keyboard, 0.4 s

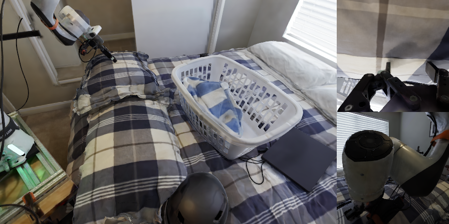R -327 534 1018, 59 80 6, -38 22 90, 65. Camera 721, 1 69 72, 100 -2 0

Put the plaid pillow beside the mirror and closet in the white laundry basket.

> x59
